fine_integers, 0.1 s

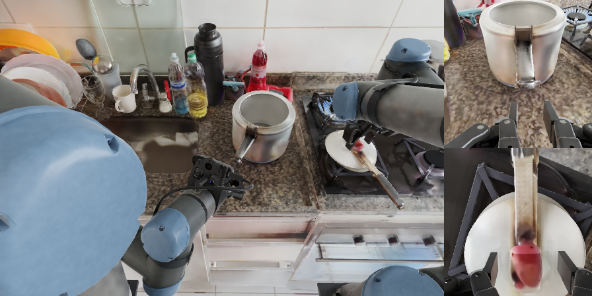R 443 -390 122, 0 -1 -100, -37 93 -1, 62. L 309 -5 159, 78 -37 -50, -43 -91 0, 28. Camera -108 1 761, 64 2 -77, 2 -100 -1
44318,-38955,12225,5880,-30854,89,6184,30922,-458,15934,24875,-5589,14383,2822

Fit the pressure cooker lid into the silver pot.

44314,-38954,11942,5871,-30875,98,6222,30929,-466,15970,24854,-5587,14401,2834
